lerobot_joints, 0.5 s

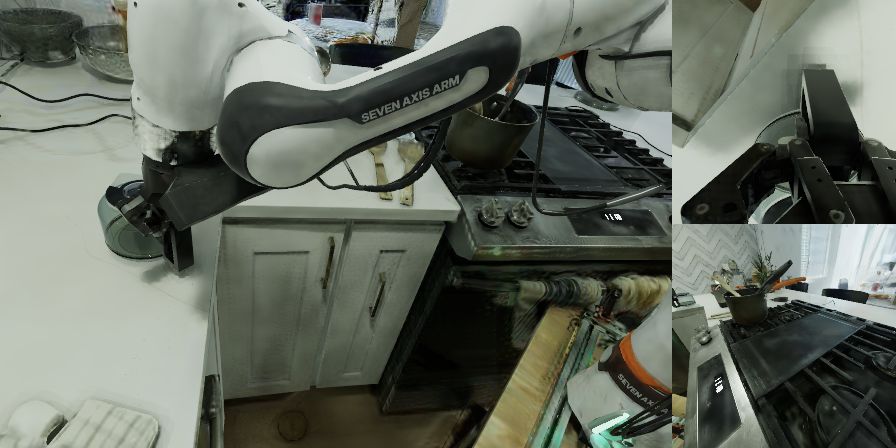R joints 12 34 30 -83 -31 123 50, 637 417 73, 26 0 -97, -1 100 0, 26. Camera 228 617 456, 44 -65 -63, -75 -64 14
{"j1.pos": 12.2, "j2.pos": 34.1, "j3.pos": 30.4, "j4.pos": -82.9, "j5.pos": -30.7, "j6.pos": 123.1, "j7.pos": 50.1, "grip.pos": 31}

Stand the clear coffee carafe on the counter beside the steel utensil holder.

{"j1.pos": 12.2, "j2.pos": 33.6, "j3.pos": 30.2, "j4.pos": -83.9, "j5.pos": -30.5, "j6.pos": 123.8, "j7.pos": 49.4, "grip.pos": 0}
